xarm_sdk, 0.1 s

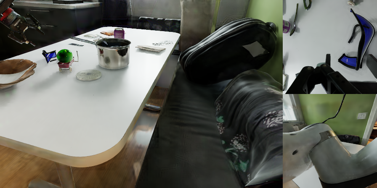R 607 423 104, 59 -40 -71, -78 -6 -62, 66. Camera 261 -506 314, 67 55 -50, 64 -76 3
arm.set_servo_cartesian([607.2, 422.8, 103.5, -138.7, -20.3, -102.5])
arm.set_gripper_position(635)

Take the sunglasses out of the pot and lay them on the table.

arm.set_servo_cartesian([591.1, 425.2, 146.4, -145.3, -18.6, -101.4])
arm.set_gripper_position(706)
